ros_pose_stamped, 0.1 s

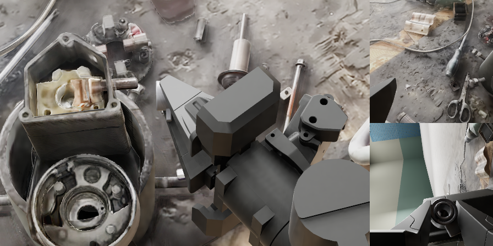R 485 -17 247, 67 73 -13, -17 -1 -98, 19. L 350 281 270, 75 -3 -66, -3 -100 1, 85. Camera 194 -62 1005, 34 4 -94, 12 -99 0
right_pose: {position: {x: 0.4846, y: -0.0172, z: 0.2469}, orientation: {x: -0.681, y: 0.315, z: -0.203, w: 0.629}}
right_gripper: {position: 0.0188}
left_pose: {position: {x: 0.3500, y: 0.2806, z: 0.2700}, orientation: {x: 0.911, y: -0.013, z: 0.412, w: 0.010}}
left_gripper: {position: 0.0849}

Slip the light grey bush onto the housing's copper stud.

right_pose: {position: {x: 0.4887, y: -0.0147, z: 0.2461}, orientation: {x: -0.681, y: 0.316, z: -0.202, w: 0.629}}
right_gripper: {position: 0.0000}
left_pose: {position: {x: 0.3500, y: 0.2806, z: 0.2702}, orientation: {x: 0.911, y: -0.013, z: 0.412, w: 0.010}}
left_gripper: {position: 0.0855}
